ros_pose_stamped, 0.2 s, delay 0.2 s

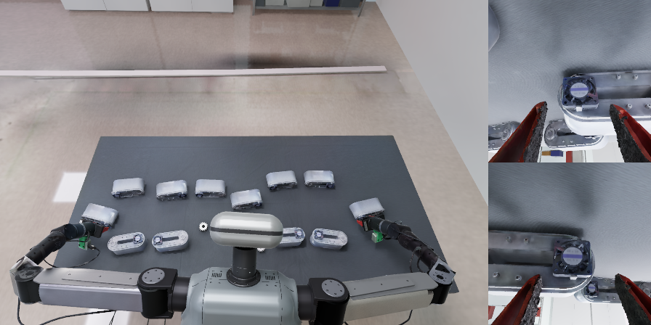R 433 -567 68, 56 20 -80, -37 93 -2, 58. L 319 657 72, 47 -10 -88, 26 97 3, 57. Camera -129 7 1303, 57 1 -82, 5 -100 2
right_pose: {position: {x: 0.4329, y: -0.5670, z: 0.0680}, orientation: {x: -0.184, y: 0.931, z: 0.049, w: 0.310}}
right_gripper: {position: 0.0576}
left_pose: {position: {x: 0.3190, y: 0.6573, z: 0.0724}, orientation: {x: 0.131, y: 0.960, z: -0.016, w: 0.246}}
left_gripper: {position: 0.0574}

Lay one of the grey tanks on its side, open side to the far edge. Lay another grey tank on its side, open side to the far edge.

right_pose: {position: {x: 0.4286, y: -0.5536, z: 0.0806}, orientation: {x: -0.260, y: 0.921, z: 0.027, w: 0.289}}
right_gripper: {position: 0.0582}
left_pose: {position: {x: 0.3197, y: 0.6323, z: 0.0840}, orientation: {x: 0.227, y: 0.949, z: -0.004, w: 0.217}}
left_gripper: {position: 0.0585}
